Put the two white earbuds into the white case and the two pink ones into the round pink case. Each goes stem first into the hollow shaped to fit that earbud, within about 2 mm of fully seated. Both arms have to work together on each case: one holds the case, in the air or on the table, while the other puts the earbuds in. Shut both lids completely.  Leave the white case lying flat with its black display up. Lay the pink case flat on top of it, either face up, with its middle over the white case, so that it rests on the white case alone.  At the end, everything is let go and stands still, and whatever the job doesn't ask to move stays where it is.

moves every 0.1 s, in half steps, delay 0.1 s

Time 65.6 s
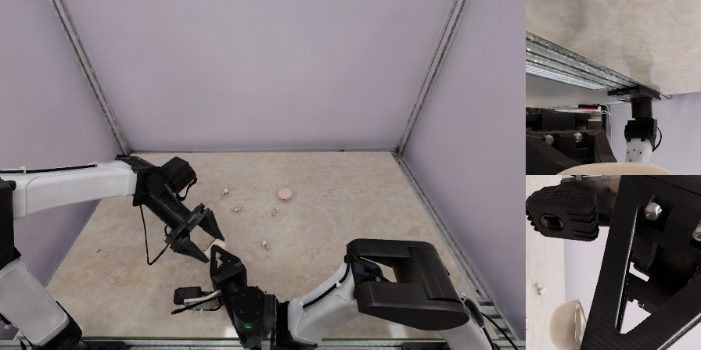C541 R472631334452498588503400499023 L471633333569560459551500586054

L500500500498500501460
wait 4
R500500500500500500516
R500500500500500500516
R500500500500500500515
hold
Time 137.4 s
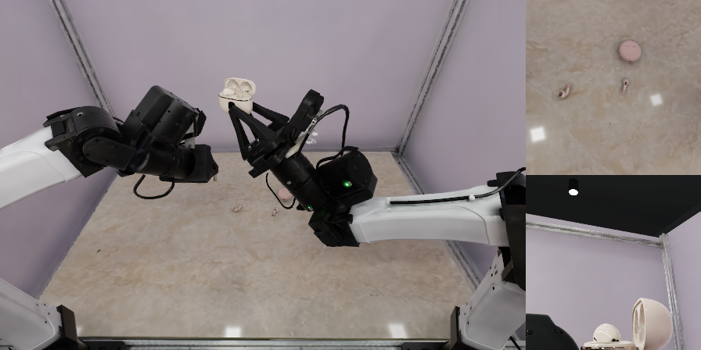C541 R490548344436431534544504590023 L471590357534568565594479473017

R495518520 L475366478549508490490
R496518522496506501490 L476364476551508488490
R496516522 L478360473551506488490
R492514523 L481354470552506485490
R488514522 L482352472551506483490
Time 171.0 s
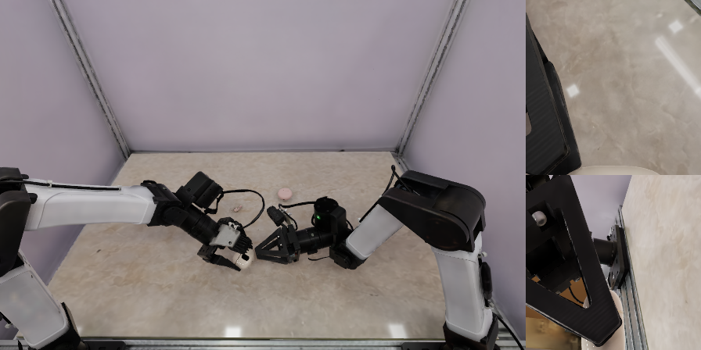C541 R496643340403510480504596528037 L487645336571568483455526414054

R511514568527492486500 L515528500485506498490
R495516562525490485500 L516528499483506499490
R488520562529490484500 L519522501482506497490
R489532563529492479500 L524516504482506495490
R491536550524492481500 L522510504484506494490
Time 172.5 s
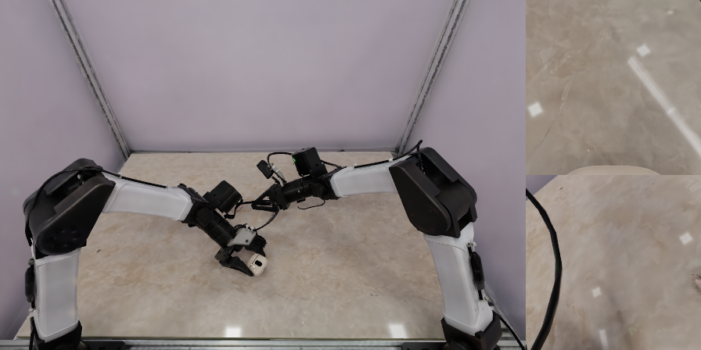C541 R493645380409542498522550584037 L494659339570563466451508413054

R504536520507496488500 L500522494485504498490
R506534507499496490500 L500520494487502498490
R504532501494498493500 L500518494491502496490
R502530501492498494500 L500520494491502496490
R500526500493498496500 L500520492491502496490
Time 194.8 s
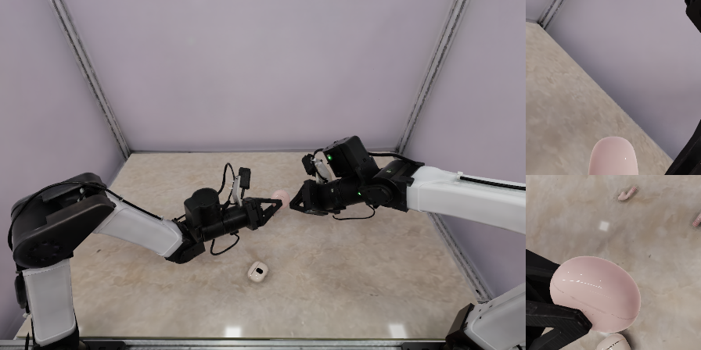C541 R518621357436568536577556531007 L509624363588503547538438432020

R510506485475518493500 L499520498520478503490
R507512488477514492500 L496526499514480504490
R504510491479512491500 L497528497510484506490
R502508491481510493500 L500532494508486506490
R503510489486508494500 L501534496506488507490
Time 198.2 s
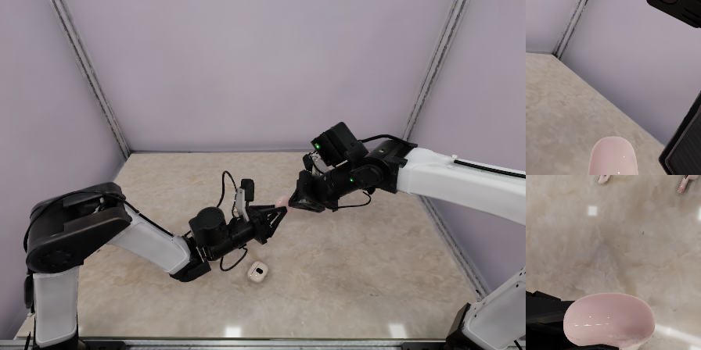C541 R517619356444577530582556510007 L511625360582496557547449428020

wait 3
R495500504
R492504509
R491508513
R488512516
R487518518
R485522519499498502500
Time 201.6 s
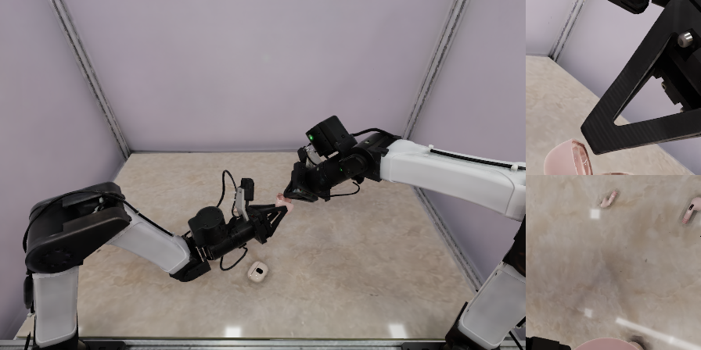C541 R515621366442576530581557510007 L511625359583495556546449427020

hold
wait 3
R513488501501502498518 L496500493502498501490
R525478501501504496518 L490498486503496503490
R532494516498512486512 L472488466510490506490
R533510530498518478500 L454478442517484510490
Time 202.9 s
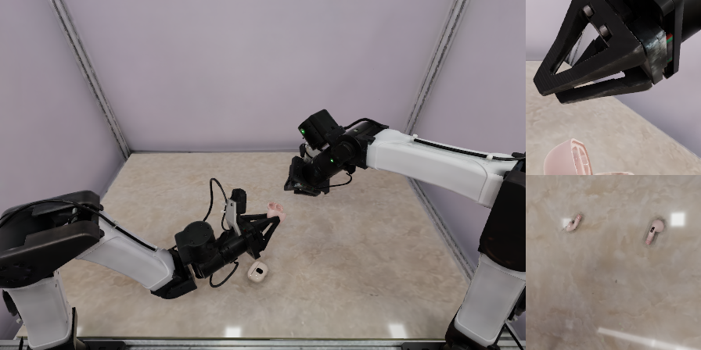C541 R517625374457584533589545500024 L505622350578496562555459427020

R487574529495524466500 L475460478516490498490
R478572531496524466500 L479464477514492498490
R480582533498524463500 L484462473513492496490
R486588531497524459500 L487456470515492494490
R493582527497524461500 L492456471515494494490
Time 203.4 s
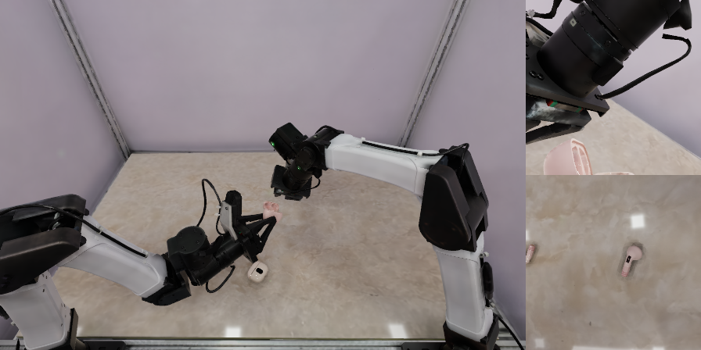C541 R511639381476591533595529490024 L503618346575493565559465428020

R501562518499520467500 L492460477513494494490
R510552512499518469500 L492460479512494492490
R513542509500514471500 L494458479512494492490
R509536510501512473500 L496456478512494492490
R510538506499512475500 L498458480512496492490
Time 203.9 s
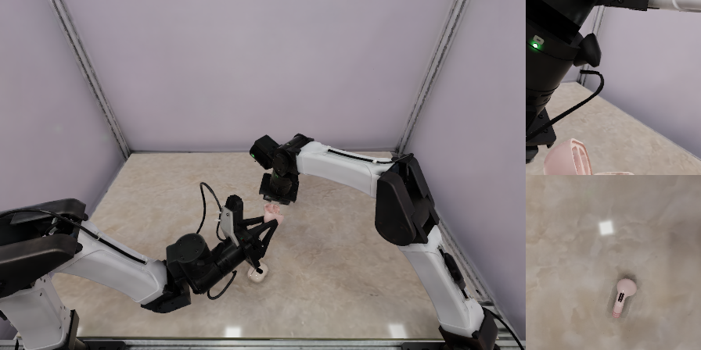C541 R508650388492594534597514482024 L504616342573490567562469428020

R514536498497510476500 L498458484510496491490
R515530496498510478500 L498458486510496491490
R513526496500508479500 L498462486508496491490
R513524496501508481500 L498464486508498491490
R511526495501506481500 L498466486508498491490
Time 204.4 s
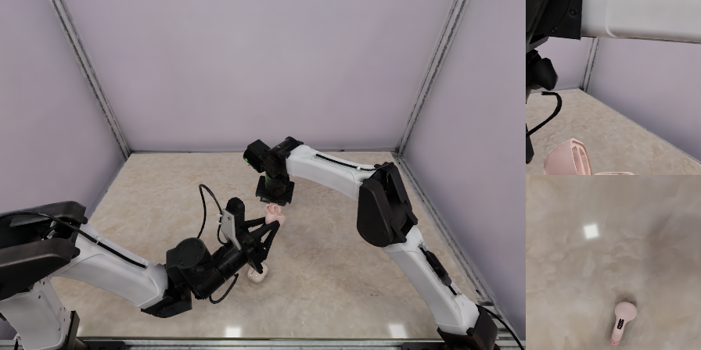C541 R507655390499595533598508479024 L505614341572488569564471429020

R511524495499506482500 L499468488508498491490
R510518493499506484500 L499468488506500492490
R512514490500506485500 L497472490506500492490
R515510485500506485500 L498476492504500493490
R515508485501506487500 L498478492504500493490
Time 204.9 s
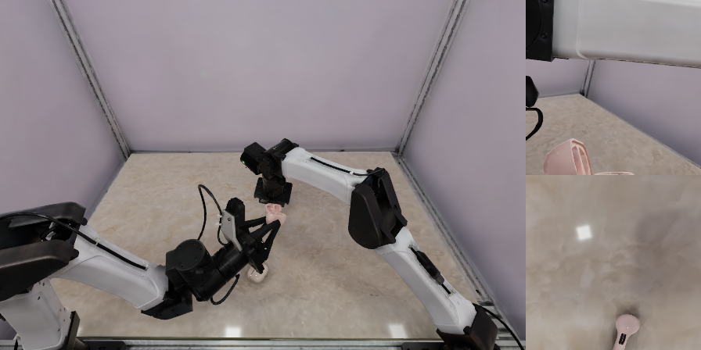C541 R507657391503595532598505478024 L505613340571487569564472429020

R511508488502504487500 L498478492504500493490
R511508488503504489500 L498480492505502495490
R509508489501504489500 L496484495
R508510491500504492500 L497490497
R511510495498502494500 L498492499
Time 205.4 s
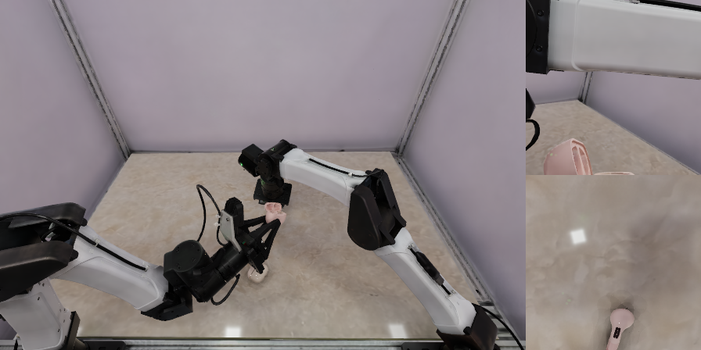C541 R507657389507594533597501477024 L505611340570484569564472428020

R508506500 L498494499
R505502503 L499496498
R502500501 L499496498
hold
hold
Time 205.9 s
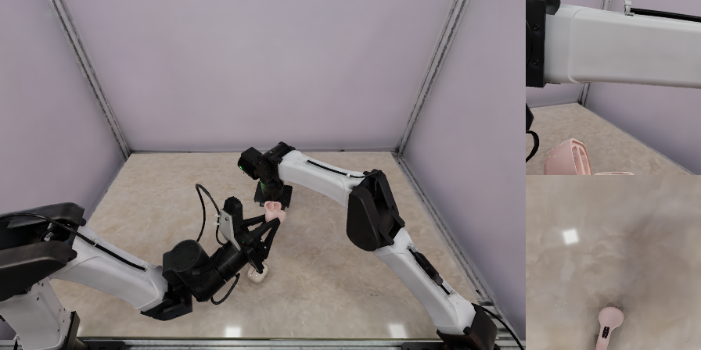C541 R508658389509594532597499477024 L505610340570483569564472428020

R501498502
R501512512 L501506498
R504522520 L502506499
R501528525 L502506499
R501532525 L502506499
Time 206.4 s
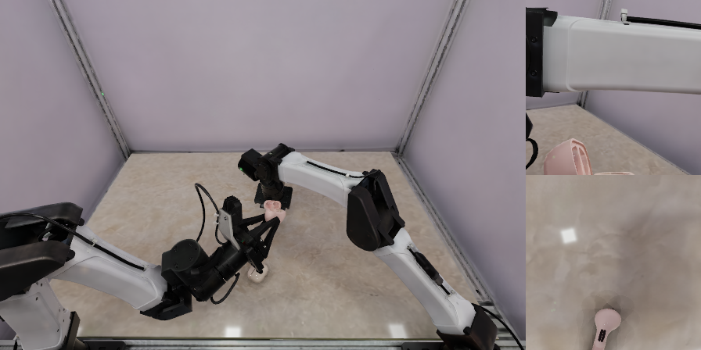C541 R509659389509594532597499476024 L505610339570482569563471428020

R499528519 L500506500
R496530516 L500506500
R494532510500494500500 L500506500
R496532509500494500500 L500506500
R496532507498494501500 L500506500
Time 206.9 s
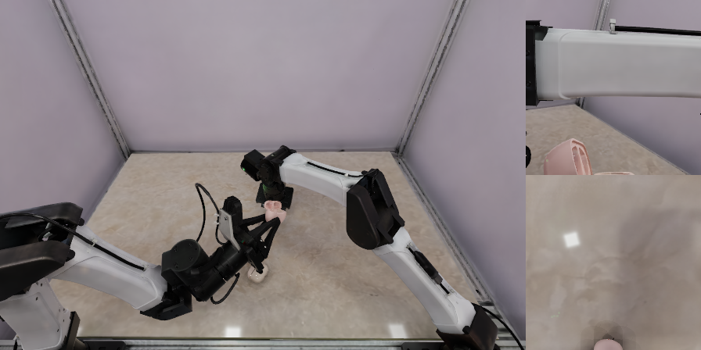C541 R509663392509594533597500475024 L505610339571482568563472428020

R496528509 L500506500
R494528510 L500506500
R496526507 L500506500
R495524505 L498504501
R495520504 L500506500
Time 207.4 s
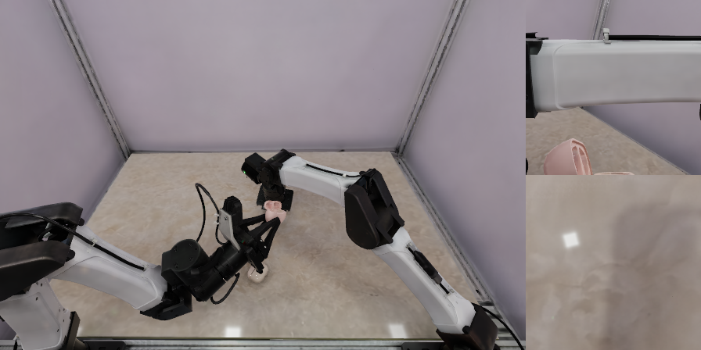C541 R510665392509594533597500476024 L505610339571482568563472428020

R495516504 L500506500
R495514504 L500504500
R495514504 L500504500
R496512501 L500504500
R496508501 L500504500
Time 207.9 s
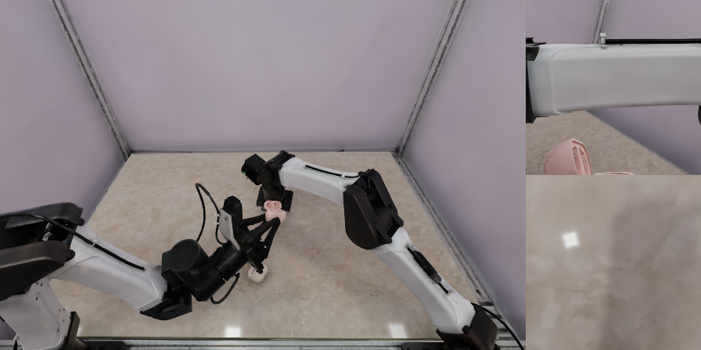C541 R510667393509594533597499477024 L505610339571482568563472428020

R496506501 L500504500
R496506501 L498504501
R496506501
R496506501
R496506501499500502483
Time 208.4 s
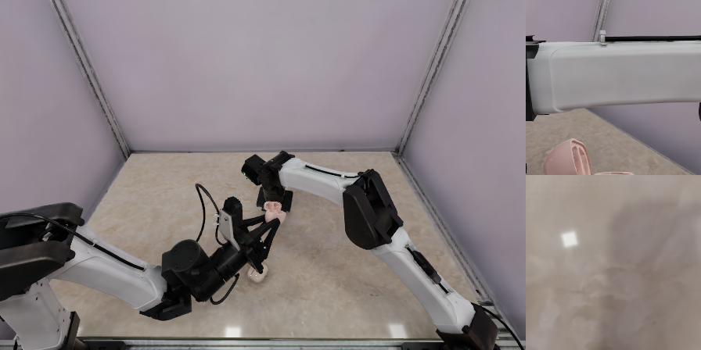C541 R510667393509594533597499478024 L505610339571483568563472428020

R496506501499500502483
R498506499498500501489
R498506499498500501495
R498506499498500501495
R498506499498500501495
R498504499
R499504498
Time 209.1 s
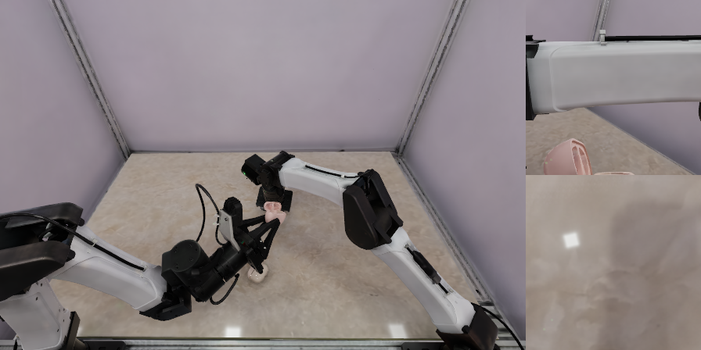C541 R509667393508594534597500477013 L505610339571483568563472428020

R501504496
R501504496
R501504496
R501504496
R501504496
R501504496
R504486493
R507466488
R515452479498496499490
R521436471500494500490
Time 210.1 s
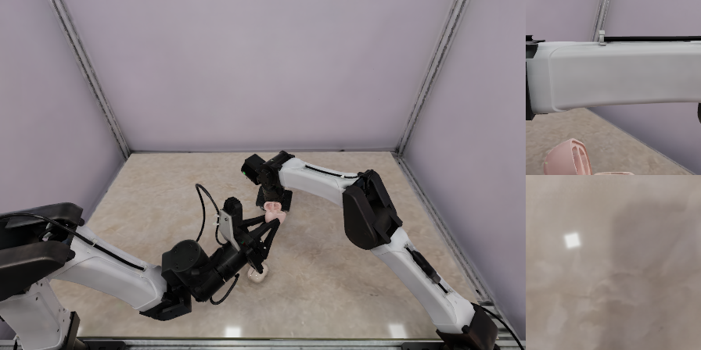C541 R509667393508594534597500477013 L505610339571483568563472428020

R538442452500484500490
R545444446504480501490
R539446454510476506490
R519448478515480510490
R497458503518486513490
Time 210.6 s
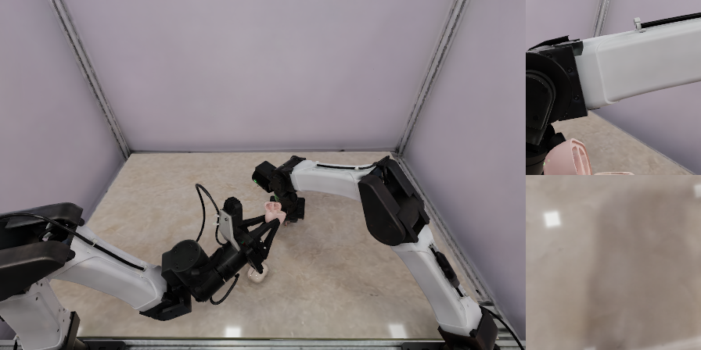C541 R519667382511596526599493485013 L505610339571483568563472428020

R487466514518490513490
R486472516516494512490
R488478516513496511490
R489482513513496509490
R489488512510496507490
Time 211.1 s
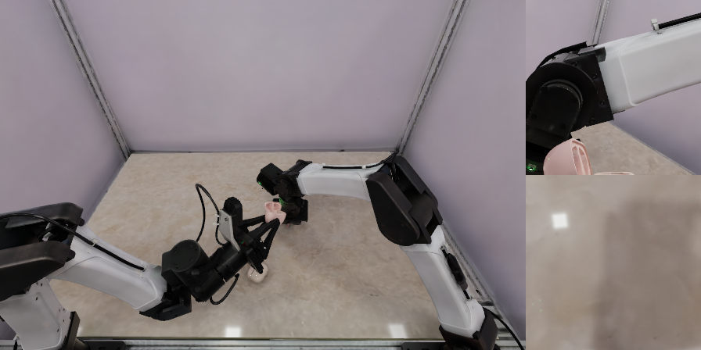C541 R519667381506595530599497490013 L505610339571483568563472428020

R493494510510498506490
R493498510510498506490
R494502508509498504490
R497500505507498504490
R499500504507500502490
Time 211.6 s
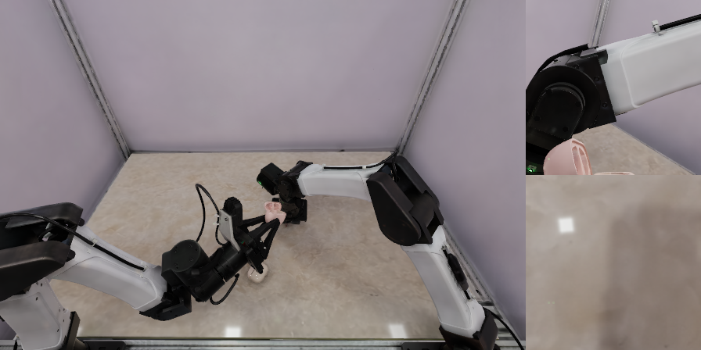C541 R518667382504595532600499491013 L505610339571483568563472428020

hold
hold
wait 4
R501500504504500501514
R501500504504500501512
R501500504504500501511
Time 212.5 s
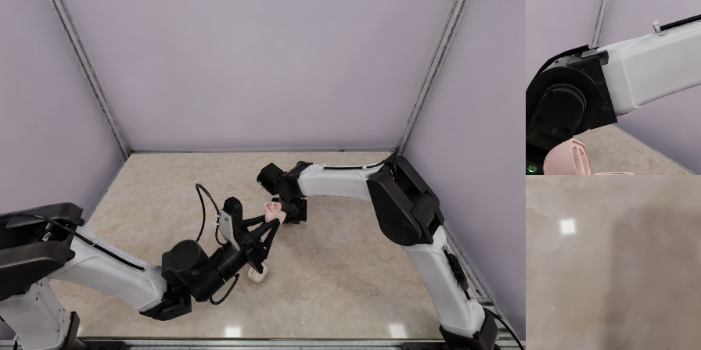C541 R518667382504594533600499491019 L505610339571483568563472428020

hold
hold
hold
R505482495
R507464490
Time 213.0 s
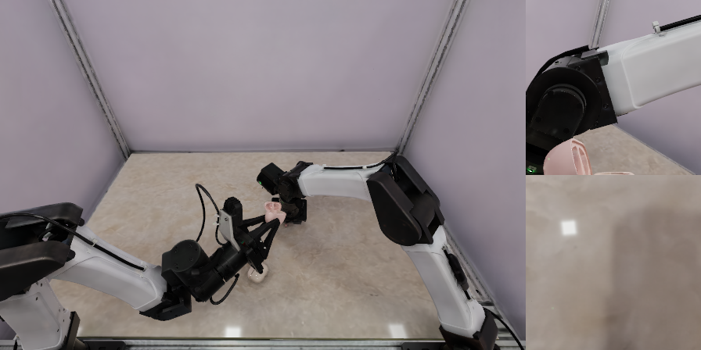C541 R518667382503594533600500491025 L505610339571483568563472428020

R511448487499500502500 L505494505501498498490
R510434485493502504500 L510486512503498497490
R509426487481504507500 L517472522509496495490
R502418493476506511500 L525460530514496492490
R497418505479508514500 L532456532516496491490
R501440504479508512500 L532468531517498495490
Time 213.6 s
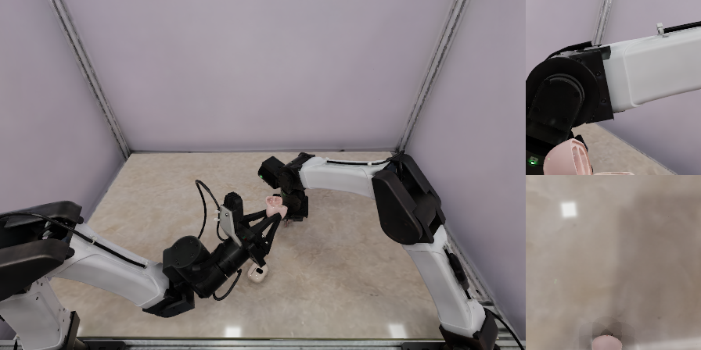C541 R518661381501597525600502490025 L506606341569479569563471428020

R507466490476506505500 L529482523515500500490
R506476484478506504500 L528486517515500500490
R501470489483504505500 L527484513513500501490
R500464494487506506500 L527486513512500499490
R498460499491506507500 L525490514511500501490
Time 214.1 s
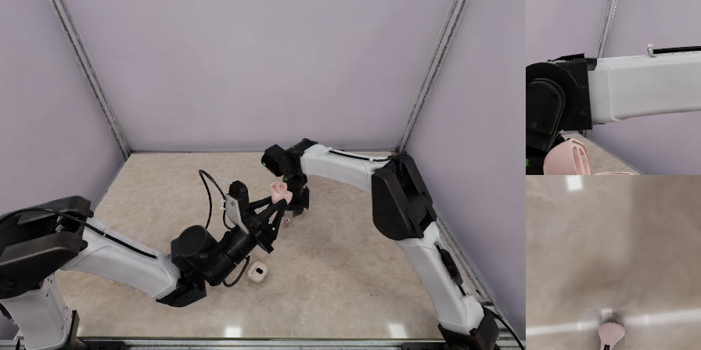C541 R518658381497599511599504487025 L509601345567473569564474428020

R500462500491506505500 L523490514510500499490
R503464497493506504500 L522494512511500501490
R502466499495506504500 L519498509509502502490
R503470497 L518502505507502502490
R502470499 L516504506507502502490
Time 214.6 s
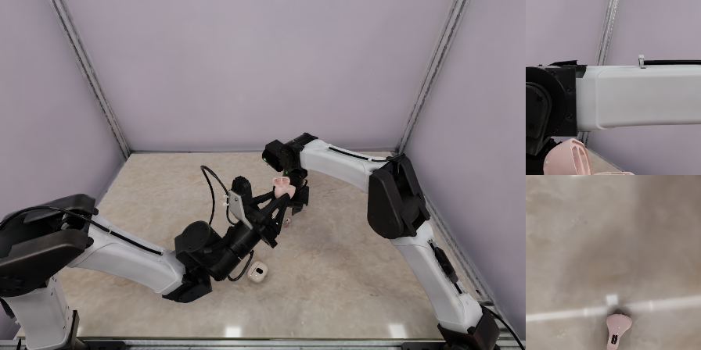C541 R517657382495600506599506486025 L510599347566470569564475427020

R501470502 L516504504
R501470504505504503500 L516504504
R499472504505504503500 L514504504
R501476504 L509502502
R501476504 L504496501
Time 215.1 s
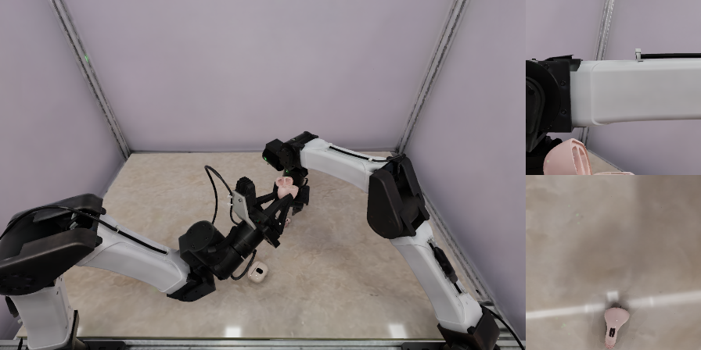C541 R518656381495600504599506484025 L512600347567469568564478426020

R499478504 L500496500
R499480504
R499480504
R499482504
R499484504
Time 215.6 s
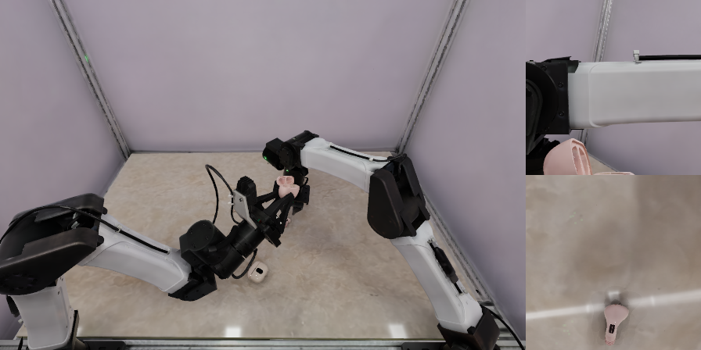C541 R518655381495600505598506483025 L512599347567468567564478426020

R501490504
hold
R502504501
R502506499
R500506500
R500506500
R502506499
R502506499
R500506500
R499506498
R501504498
R501504498
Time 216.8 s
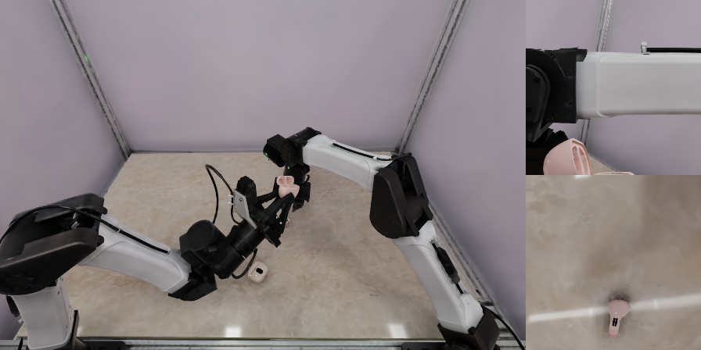C541 R518653382494600507598507483025 L512599347567468567564478426020

R500528500495496495500
R500548500491492492500
R499552502491490490500
R500566500488488489500
R503570497487490489500
R505562495488490489500
R503554495490490493500
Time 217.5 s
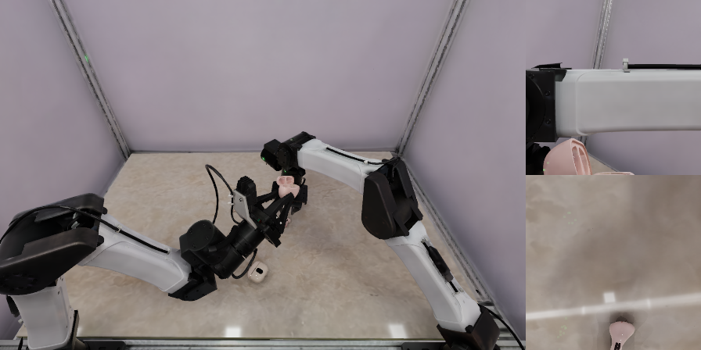C541 R517658383497600504599504486025 L512599347567468567564478426020

R503542497492492494500
R503540497493494496500
R503540497495496495500
R503542497495496495500
R503548497495496495500
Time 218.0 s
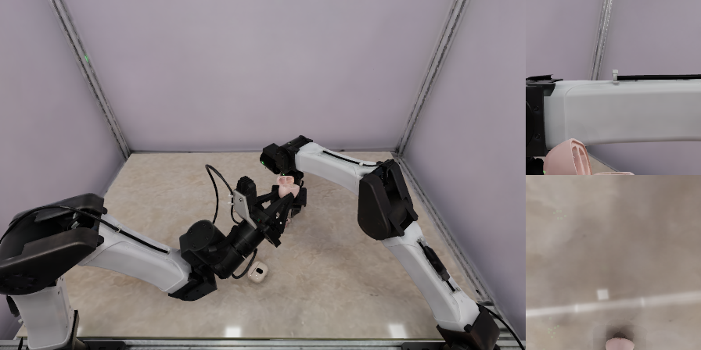C541 R517661383498600502599502489025 L512599347567468567564478426020

R503552495495496495500
R505552495493496496500
R505550495493496496500
R505546495495496495500
R503544495495498495500
R505544495493498496500
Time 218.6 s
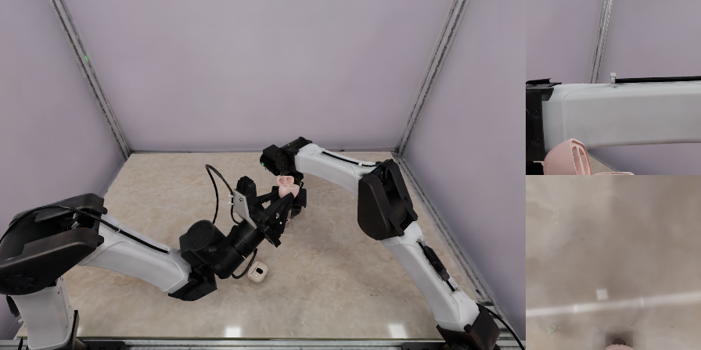C541 R517663383498600502599502489025 L512599347567468567564478426020

R503540495495498495500
R503536495495498495500
R503526495
R501510498
R499504498
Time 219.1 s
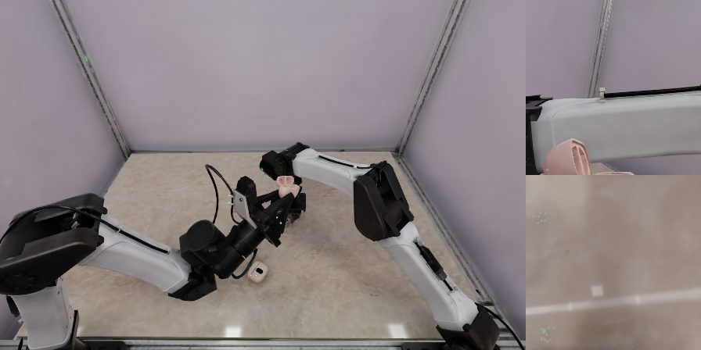C541 R518667382500600500599500489025 L512599347567468567564478426020

R500504500
R502504499500498500483
R501504498500498500483
R501504498498500501489
R501504498498500501495
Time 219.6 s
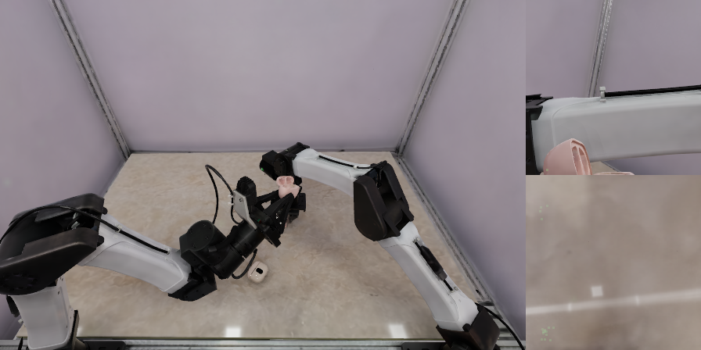C541 R518667382500600500599500490014 L512599347567469567564478426020

R501504498498500501495
R501504498498500501495
R501504498
R501504498
R501504498
R501504498
R501504498
R501504498
R501504498
R501504498
R505484495
R507466490
R515438485502498501490 L498496501
R520414482509498502490 L495492504
R527388480518496503490 L490484507502498501490
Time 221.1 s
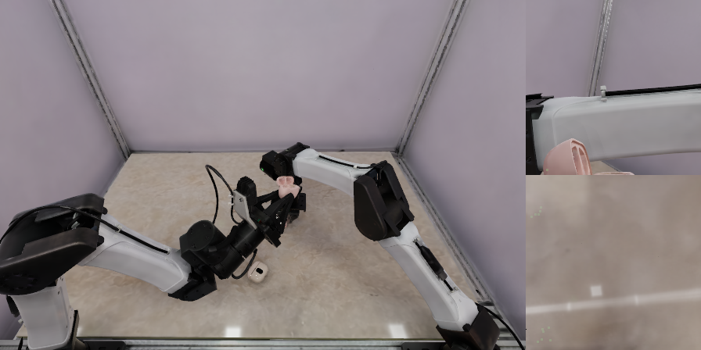C541 R518667381501600499600499491013 L512600347567469567564478426020

R527362484529494506490 L484474509506496500490
R525350493538492510490 L482462509508496498490
R521352500543490513490 L479452508510496497490
R518362499544490510490 L481448507512496497490
R518372497542490509490 L482448509512496499490
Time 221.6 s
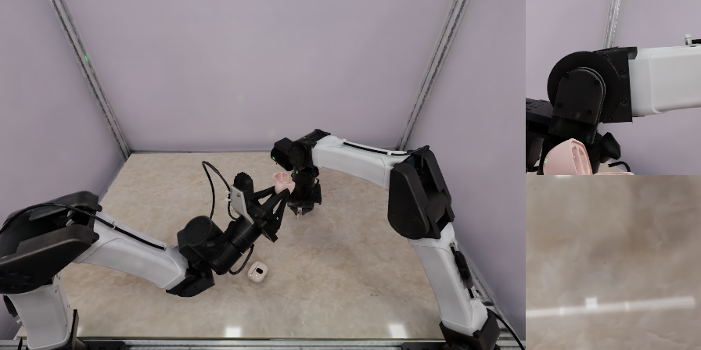C541 R526649377500599510600500493013 L510598350565469569566479428020

R508400498535490507490 L489458505510498499490
R507398496535490507490 L491458507513498501490
R509394493537490506490 L494454508513498501490
R516382489539490506490 L494448510514498498490
R510392493535492507490 L497446505513500496490
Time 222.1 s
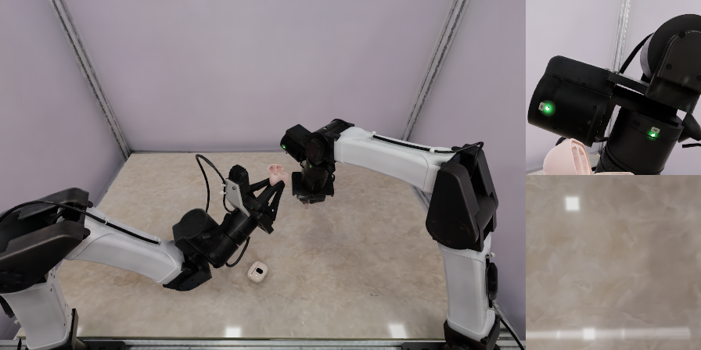C541 R531636375498597526600502499013 L507596354563469571570482430020

R509384493538492508490 L502438508517500493490
R510388493537490506490 L505432509517500493490
R513384488538490504490 L506428515519500493490
R509396489533492505490 L507440510517500495490
R510390491535492505490 L514446513517500495490
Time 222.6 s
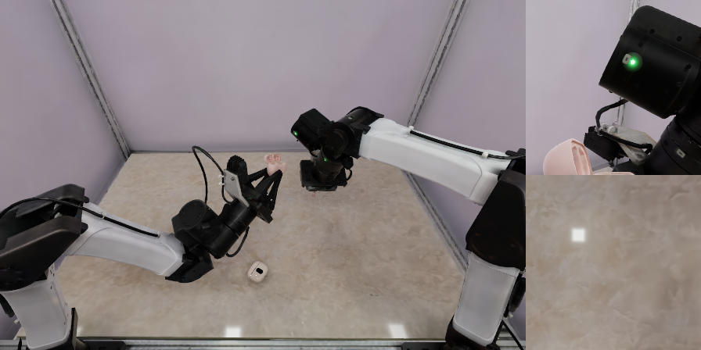C541 R534620373495591542600504505013 L506591357560465572572485432020

R509390489536492502490 L518450513518500497490
R511382487538490502490 L524450520520500496490
R509394487534492503490 L523466516516502499490
R509384489537492504490 L530474518516502499490
R509376489538492504490 L537474519516502499490
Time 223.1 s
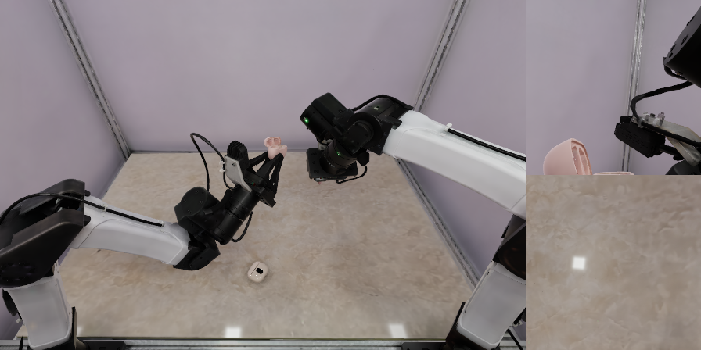C541 R535607371493584554599502511013 L507584362557459571574487434020

R509364487540492503490 L541464521520500496490
R506376490537492506490 L533468515518502497490
R511370487537494506490 L535466515520502496490
R513370486538494504490 L539464514522502496490
R510360485540494503490 L549458517525502493490
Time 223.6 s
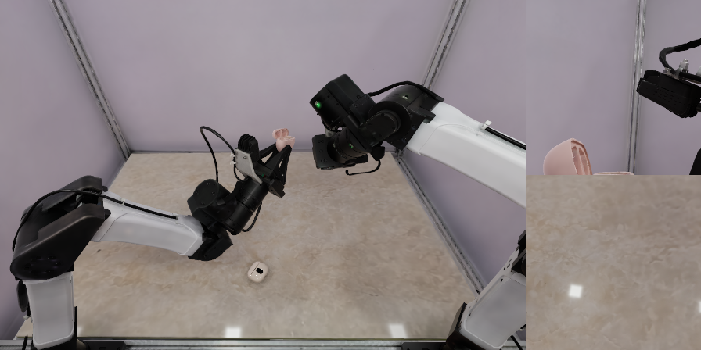C541 R536592370490574567599498516013 L512581367555453569575490434020

R510378483537494504490 L540464509523502493490
R513376482536496502490 L543464506525502493490
R515374481538496502490 L549460503526504490490
R512358482542496503490 L559450504532504487490
R512380482535496505490 L548462501526504490490
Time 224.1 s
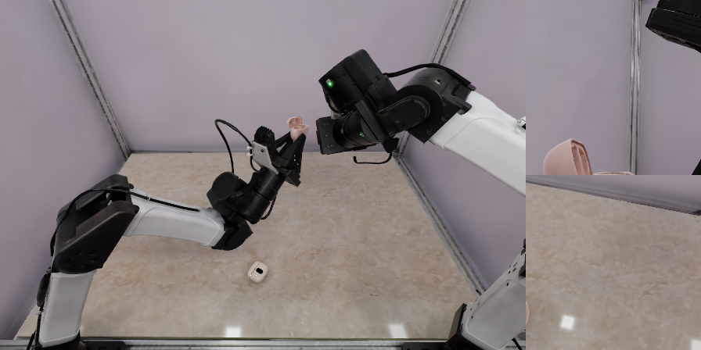C541 R535578368488563577598494520013 L520577371553446565575493434020

R516378483537498504490 L546468495525504493490
R518374482538500504490 L545468491525504493490
R515372481538500504490 L545462491526504490490
R513376486537500506490 L536474488521504494490
R511392495531502506490 L525488485516504498490
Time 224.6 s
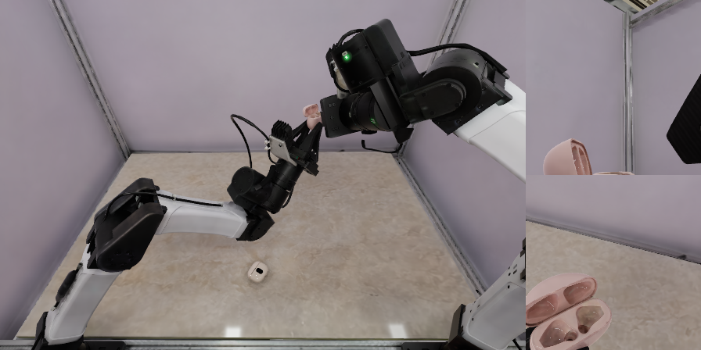C541 R535563366487549586597488522013 L528572373549436559574496433020

R506420507524502506490 L514490484513504501490
R500440515519502507490 L510486485510504499490
R494464523514502506490 L508486485510504497490
R492470529510502507490 L510486485510504497490
R492470529511502509490 L507490488508502498490
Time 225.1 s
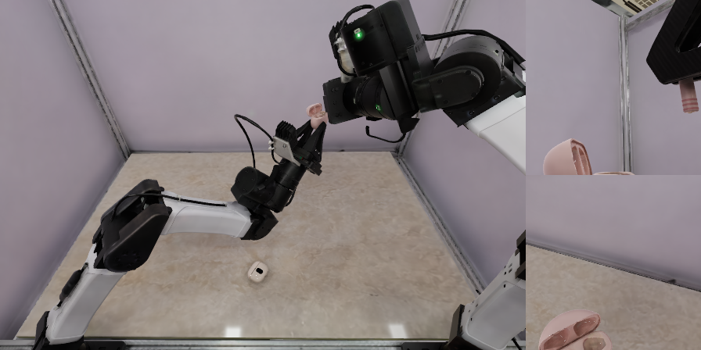C541 R535556368487543590596484522013 L529571373550434557574498433020

R494470529512500511490 L506498492506502500490
R493472519512498513490 L503504497
R491476513511498516490 L504502499
R491488507508496514490
R494484500508496514490
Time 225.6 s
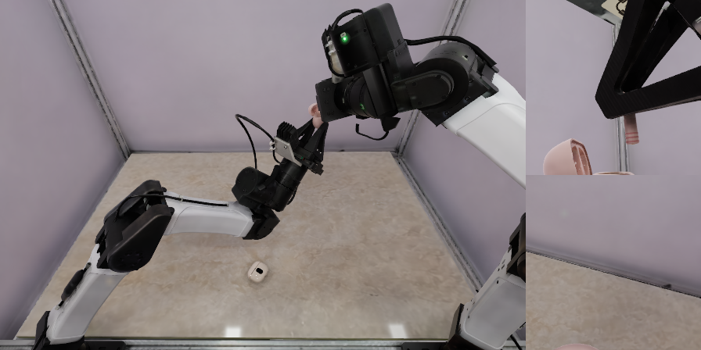C541 R534559374490542590596482519013 L530571372550432554573500432020

R499478496509496516490
R502468491511498518490
R506464490512498520490
R506464490511498518490
R506464490511498518490
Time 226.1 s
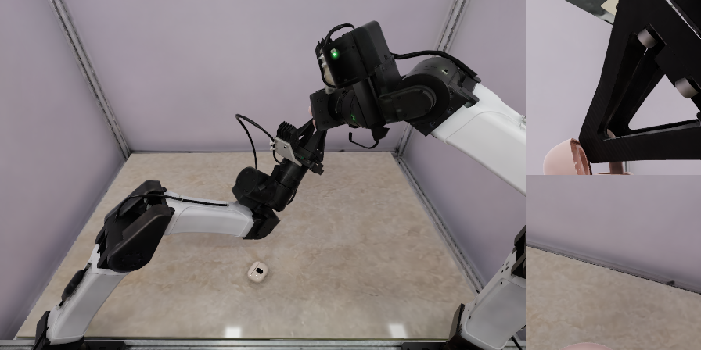C541 R533564375490542590596481520013 L530571372550432553573500432020

R504464491511498516490
R504464491508498514490
R504462493508498512490
R506464492508498512490
R504462491508498512490
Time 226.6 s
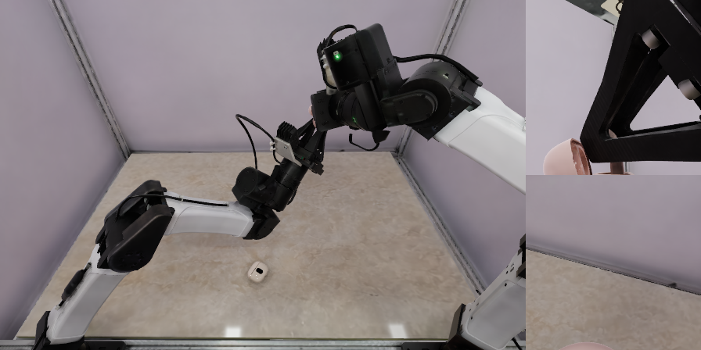C541 R533564375489541590596482520013 L530571372550432553573500432020

R504464491508498512490
R504466493507498510490
R505474495505498509490
R503482497504500507490
R500490500
